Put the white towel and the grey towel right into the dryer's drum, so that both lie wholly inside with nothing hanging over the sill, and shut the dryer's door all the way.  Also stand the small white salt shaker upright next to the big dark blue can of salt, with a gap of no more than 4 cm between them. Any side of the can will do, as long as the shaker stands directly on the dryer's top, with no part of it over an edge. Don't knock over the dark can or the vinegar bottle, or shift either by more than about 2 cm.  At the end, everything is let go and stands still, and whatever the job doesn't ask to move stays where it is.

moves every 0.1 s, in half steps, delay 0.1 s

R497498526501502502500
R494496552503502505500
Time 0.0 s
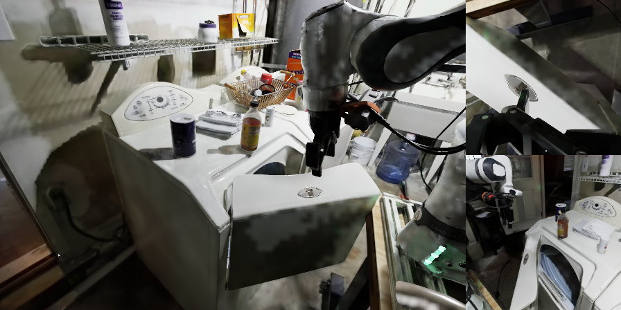C532 R563582369526596502439518423083e656476345

R490494582504504507500
R489494601504502509500
R486494608505502512500
R488496580504500509500
R487496577504500507500
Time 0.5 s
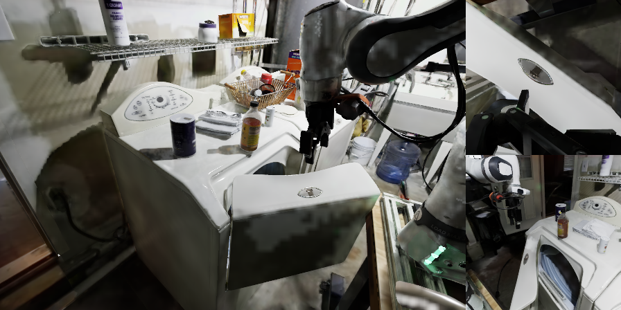C532 R562581384521598503436516425083e656476346

R486494581504500507500
R481492597506500510500
R483492583504500507500
R482492586504502507500
R481490592504502507500
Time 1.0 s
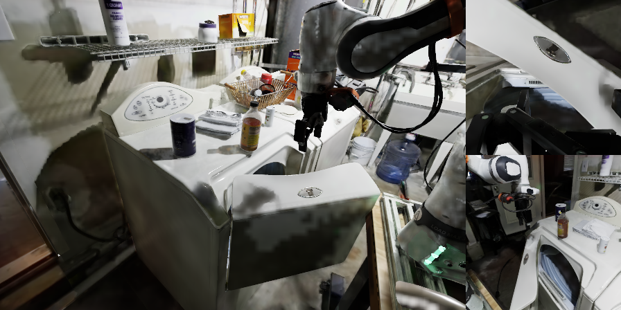C532 R561581397516599505434515427083e654475348

R478490602504502509500
R480490586504500507500
R482492588504500507500
R481490592504500507500
R477490604506500508500
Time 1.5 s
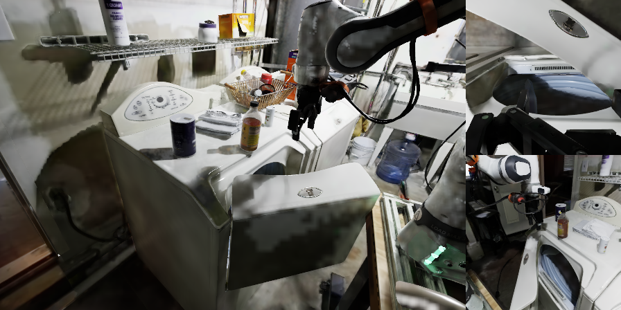C532 R559580411511599506431512429083e651475351

R482490588504500507500
R481492590504500507500
R480492594504500507500
R479490606506500508500
R481490590505500505500
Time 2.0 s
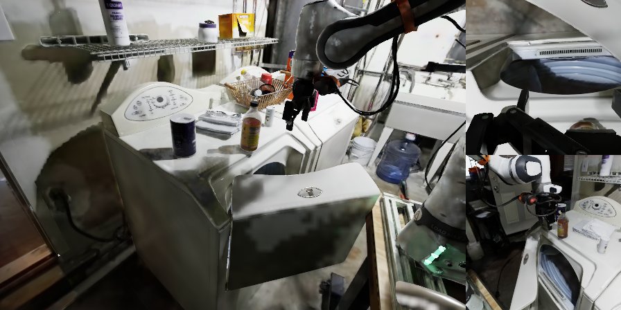C532 R558579427506599508429510430083e647475355

R482492593505500505500
R481492597506502508500
R481490607506502508500
R483492591507500506500
R482492593505500505500
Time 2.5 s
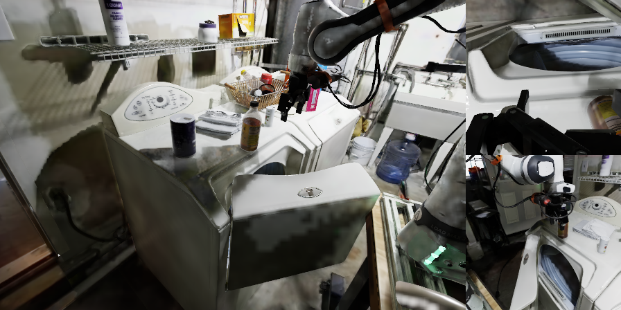C532 R556578440502599510427508432083e643475360

R479492596506500508500
R479490606506502510500
R481490590504500507500
R481492592504502509500
R476490595504502509500
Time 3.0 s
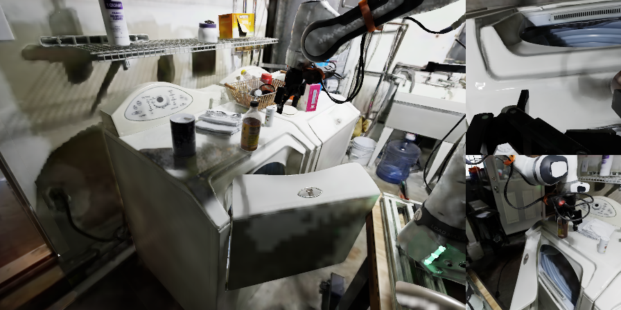C532 R555577457498599514426508434083e637476367

R475490603503502511500
R478492587501500511500
R477492591501500511500
R476492595503502511500
R475490605503502511500
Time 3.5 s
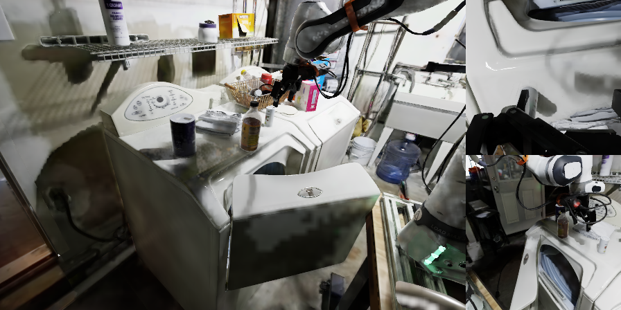C532 R554576470493598516424505435083e633478372

R477492589504502509500
R478492587504500509500
R477492581504500509500
R479490577502500509500
R480490571502500509500
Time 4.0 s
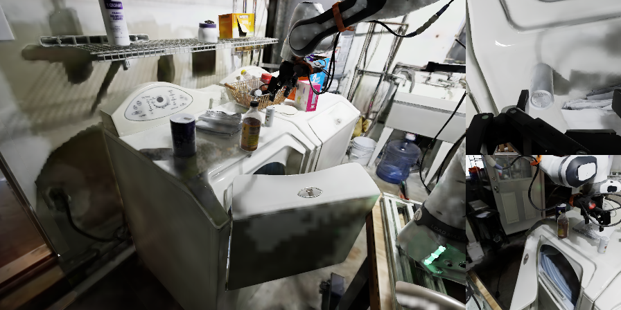C532 R552575484489598518423503437083e628481380

R482492564502500509500
R485494548502500507500
R484494541502500507500
R485492537
R485490537
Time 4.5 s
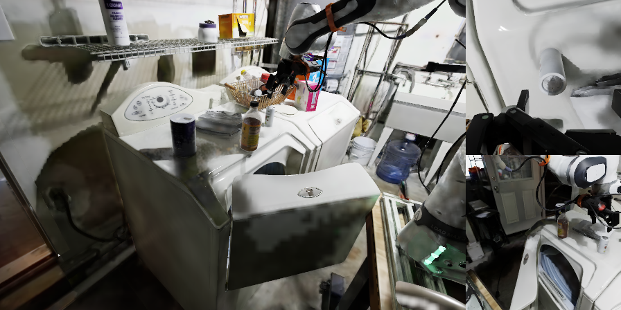C532 R550575491487597519422502437083e625483384

R487490538
R490492537
R490492537501500504500
R489494530
R491494525
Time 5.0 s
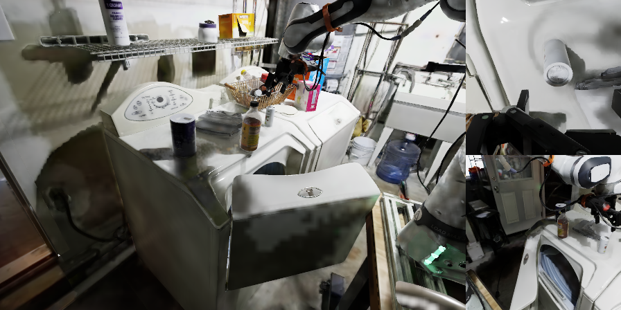C532 R550575495486597520422502438083e624484385

R491494518
R491492516
R492492514
R494492513
R497494512
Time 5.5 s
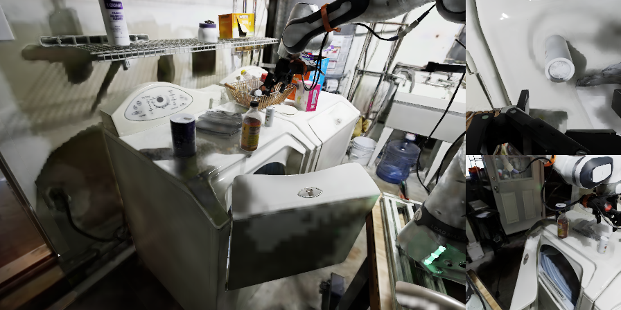C532 R549575497485597520422501438083e624485386

R498496508
hold
hold
hold
R501500496
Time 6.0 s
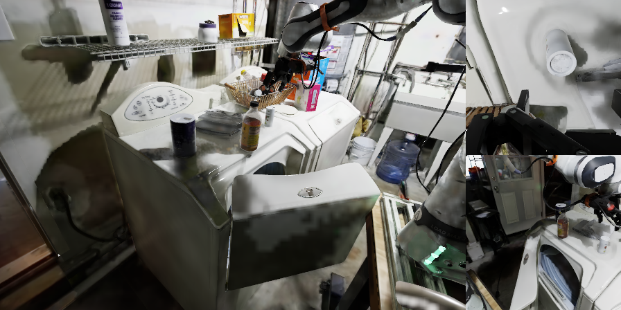C532 R549574498484597520422500438083e623485387

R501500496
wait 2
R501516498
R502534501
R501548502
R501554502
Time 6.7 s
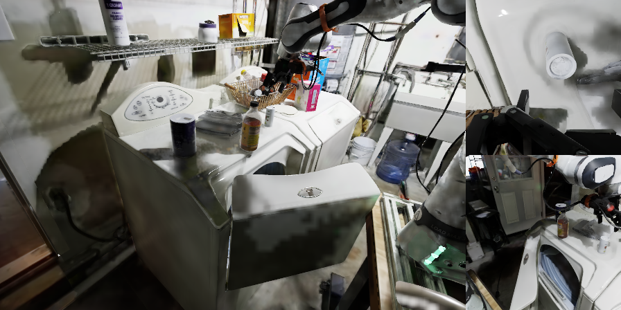C532 R549577497485597519422500437083e622486388

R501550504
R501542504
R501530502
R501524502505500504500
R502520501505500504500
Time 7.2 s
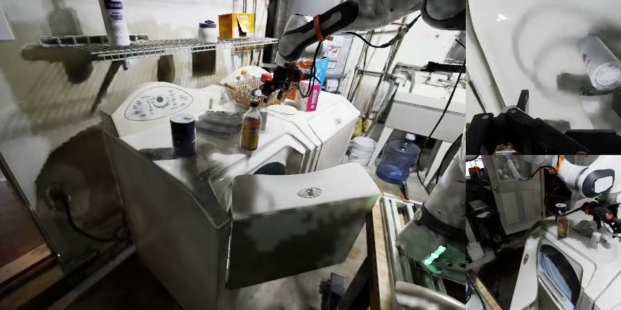C532 R548584498486597518422500438083e620488390

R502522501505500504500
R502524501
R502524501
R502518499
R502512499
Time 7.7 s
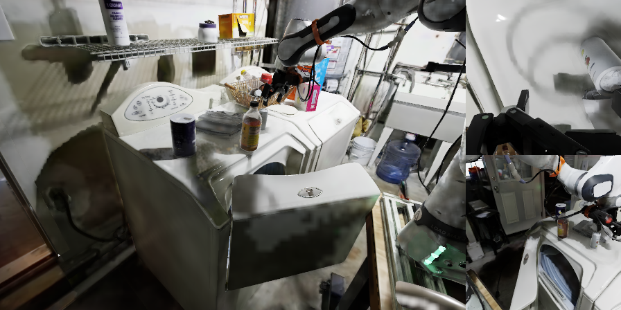C532 R549587499486597519422500438083e620488391

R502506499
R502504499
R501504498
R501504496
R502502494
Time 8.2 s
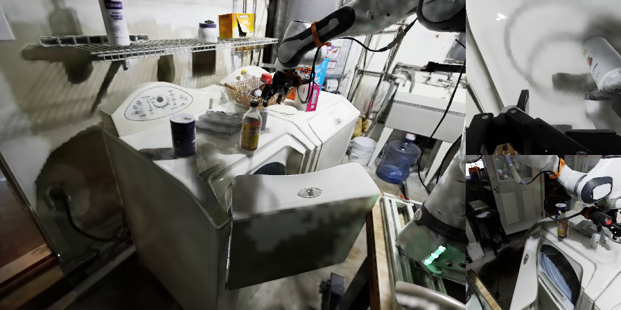C532 R549588499485597520422501438083e620489391

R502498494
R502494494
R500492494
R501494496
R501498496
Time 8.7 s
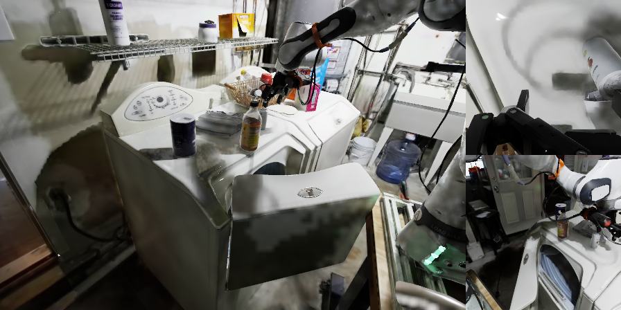C532 R549588499484597521422501438083e620488391

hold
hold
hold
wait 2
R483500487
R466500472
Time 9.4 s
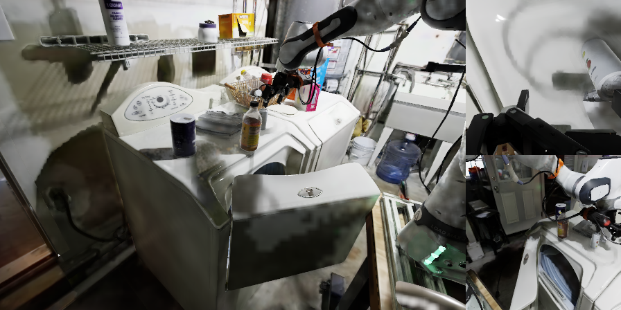C532 R549588498484597520422500437083e620488390

R453500460
R450500455
R459498462
R474508474501504498495
R487516486502504499495
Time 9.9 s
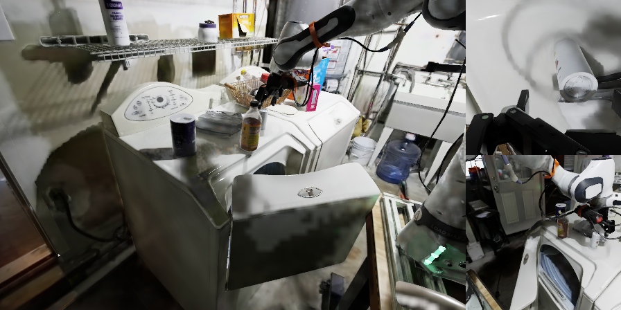C532 R540588491482597519423498436082e619488389

R495524495
R497524497503504497500
R494520498503504497500
R493520502503504497500
R492522506503504497500
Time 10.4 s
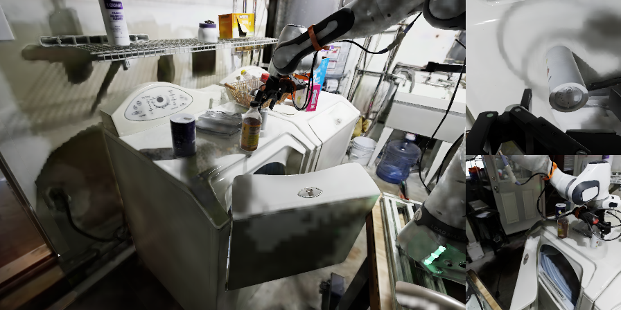C532 R539591489482597518423498436078e618488389

R493526509503504497500
R493526510503504497500
R493522510503504497460
R493514509503504497460
R493510509502504499460
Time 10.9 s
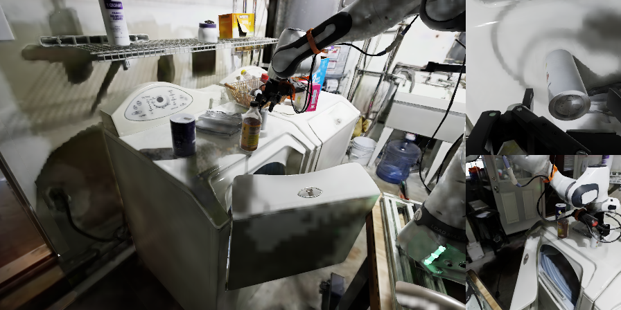C532 R539594489483597518423498436065e618489389

R493506509504504499460
R493506509504504499460
R496506507503504497460
R496508505501502496460
R498508506501502498460
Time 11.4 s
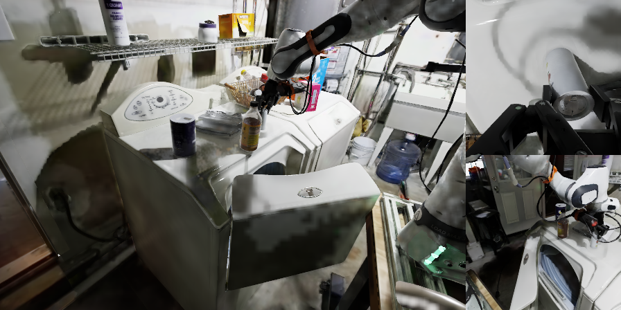C532 R539594489483597520422499437041e617489389

R498508506501502498460
R498508506
R498508506
R498508506
R498508506
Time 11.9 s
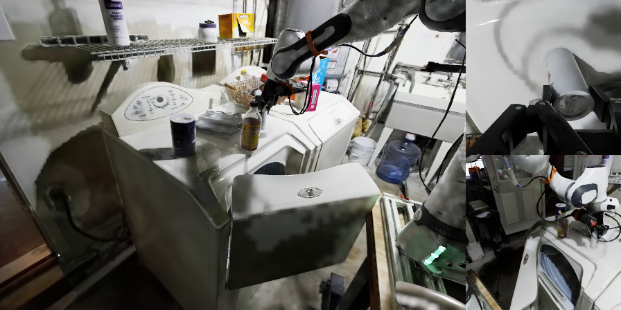C532 R539594489484597520422500438041e617489389

R498508506
R500508506
R500508506
R498508506
R498508506
R500508506
R500508506
R500508506
R501482504
R501454504
R491414493
R482376483
R464350465498498499490
R449340451
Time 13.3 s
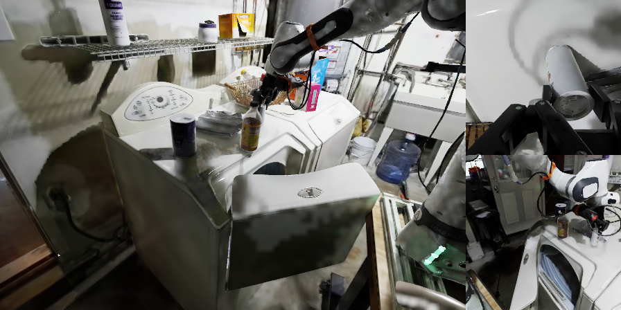C532 R535584488483596521422500438041e618488387

R439344442498496499490
R434352438
R428364430
R425374425497496497490
R433402421
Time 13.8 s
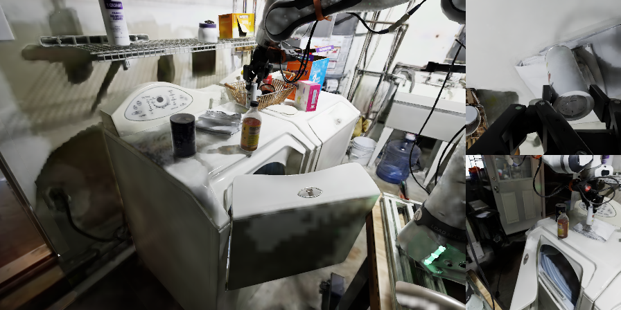C532 R520560477482596521423500436041e618485381

R443426422
R451446424
R472460444
R477474442499498498490
R476484435
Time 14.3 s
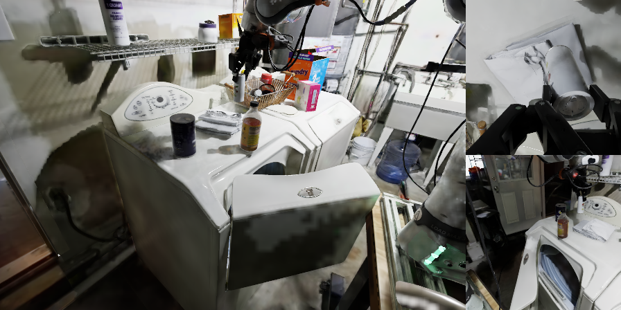C532 R508553464482596520424500435041e616485378

R474492422499496498490
R481492433
R486502430
R489510426
R487518420499496498490
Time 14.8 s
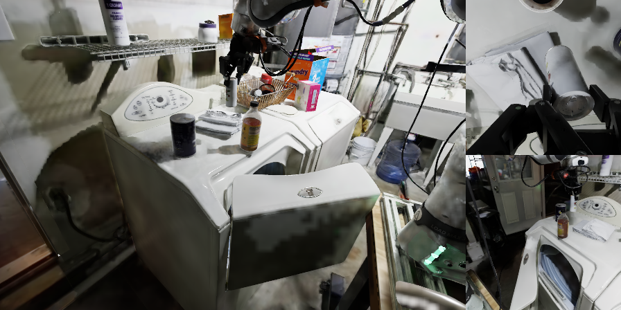C532 R502554453483597520425500434041e615485376

R494510434
R492510431
R490510431
R487514422
R494508434
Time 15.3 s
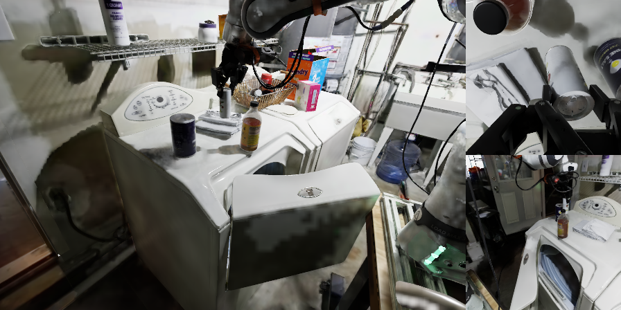C532 R496562439484597519425500433041e613485374

R492510431501496502490
R492512431
R488516424
R495508436
R491510435
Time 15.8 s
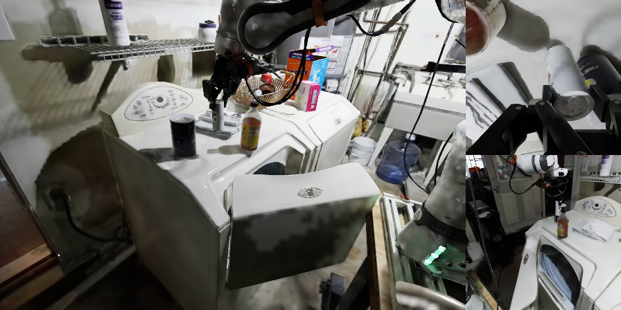C532 R490568426483597518426500432041e612485371

R487512434502496501490
R483520427
R487514442
R484528454
R481536466
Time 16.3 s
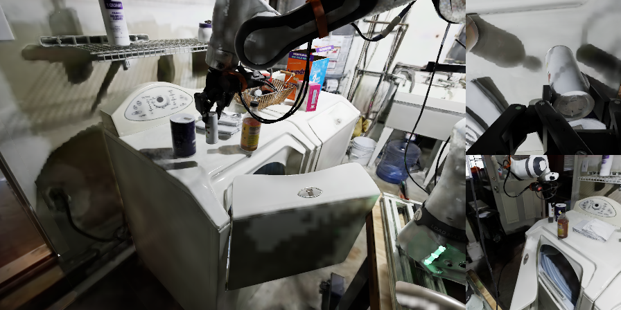C532 R486573414483597519427500431041e610486369

R478542473
R486528482
R490524493
R491518502
R492514506
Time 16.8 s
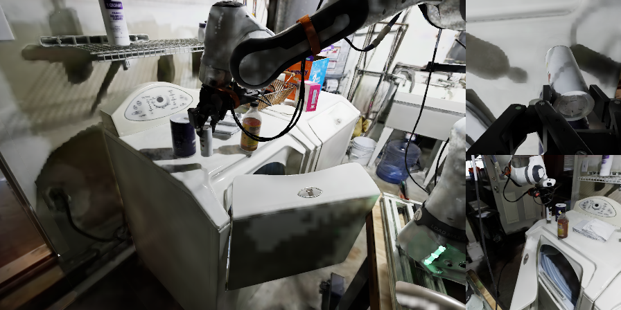C532 R483582410483597519427501431041e606488370

R492512506
R494508507
R494502507
R496500507
R495498509
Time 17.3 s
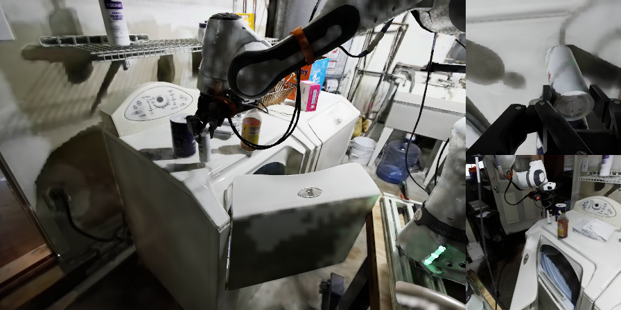C532 R482587410483597519427501431041e604490370

R495498511
R495498511
R495492511
R497488512
R497482512
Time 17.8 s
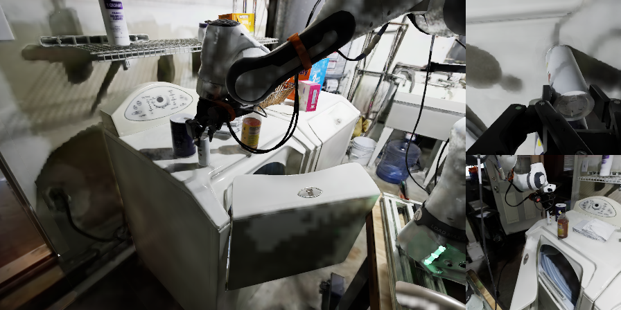C532 R481590410483597518427500431041e602491371

R497480512
R499480512
R499480512
R499482510
R503486505
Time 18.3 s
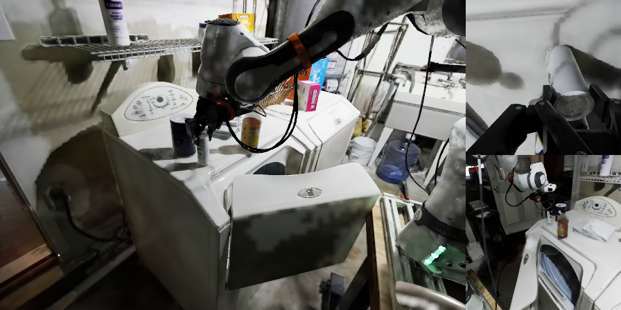C532 R480589412482597519427500432041e602491371

R504492501
R507496498
R507498496
R507498496
R507498496
R507498496
R505498497
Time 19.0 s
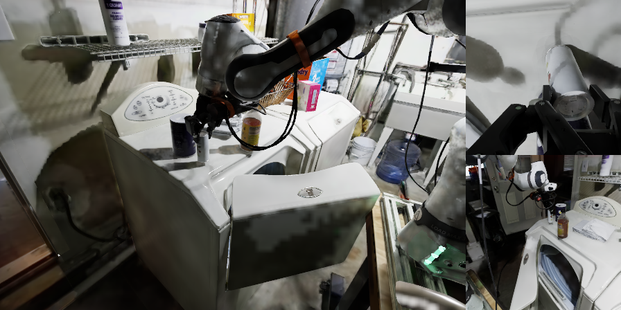C532 R480588412482597519427500432041e602491371

R503500497
R503502497
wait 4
R499504504
R493506509
R491508510
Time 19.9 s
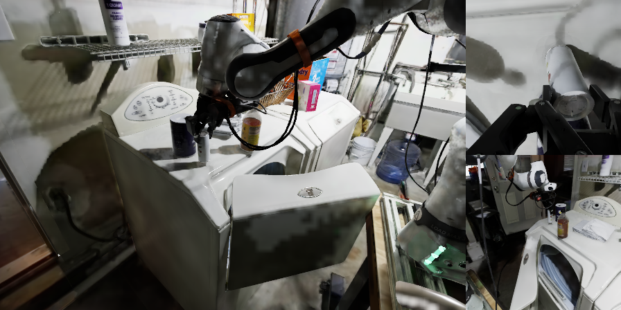C532 R481588412483597519427501431041e603490371

R486512513
R482514514
R480518513
R476520512
R474522511
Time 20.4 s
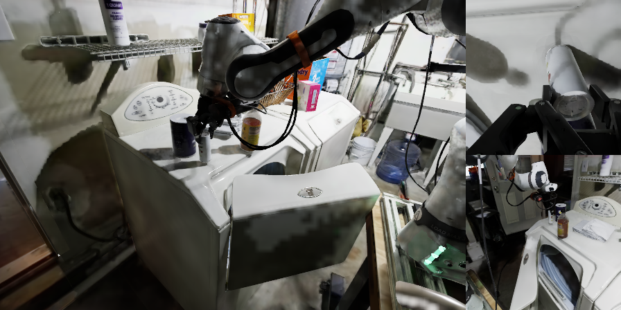C532 R481589413484597519427501431041e602491372

R472520511
R472520511
R470522510
R470520510
R470520510
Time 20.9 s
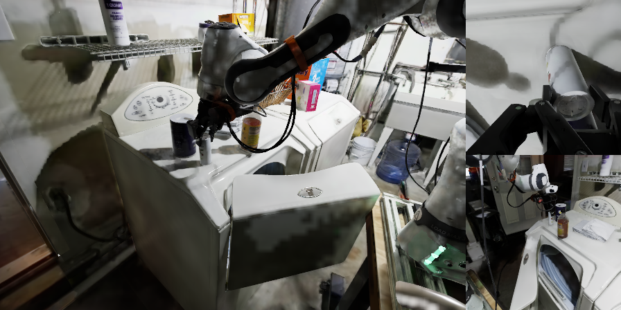C532 R482592414485597519427502431041e601492372

R472522511
R472520511
R473522509
R475522510
R475522510
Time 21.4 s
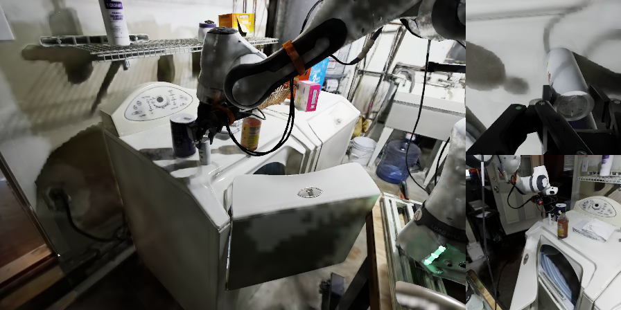C532 R481594414484597518427501431041e600492373

R500500500500500500490
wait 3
R498494501499500502490
R493486502501498504490
R488486507
R481488507
R476492510
R477494508
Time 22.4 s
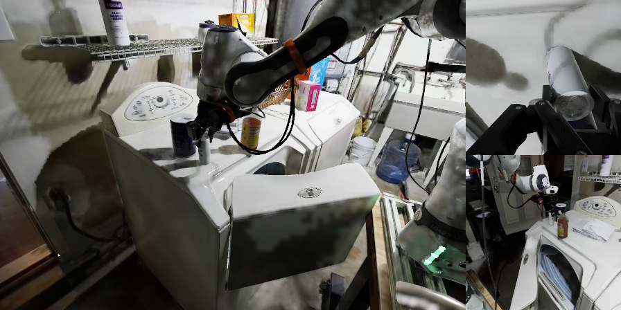C532 R481592414484597519428501431041e601492373

R475500510
R475504510
R475510508
R478514506
R478514506
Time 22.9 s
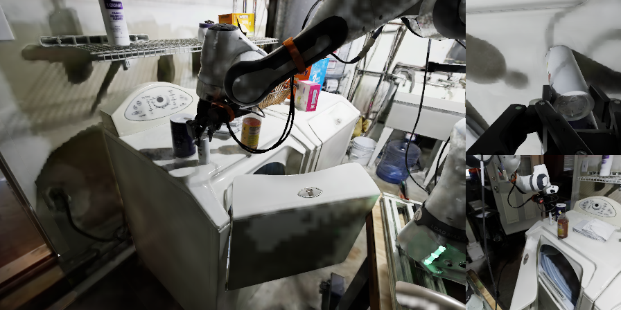C532 R480592415483597519428501430041e601492373

R478512506
R476508506
R476506506
R476506506
R475504508
R478506506
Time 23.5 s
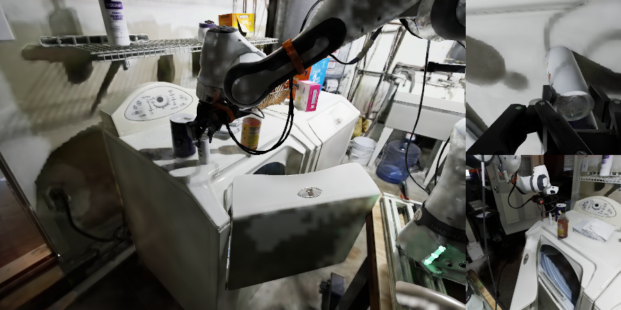C532 R480593415484597519428501431041e600493373

R482504505
R487504503
R494500500
hold
hold
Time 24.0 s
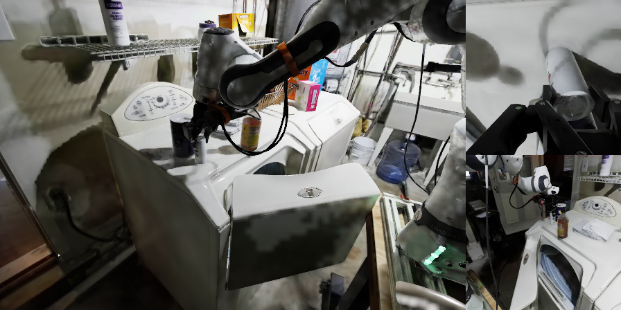C532 R477594416482597519428500431041e598494374

hold
hold
R503500497
R503500497
R502500499
R502500499
R502500499
R503500497
R502500499
R502500499
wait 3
R502500501500500500527
R500500500500500500527
R500500500500500500527
R500500500500500500520
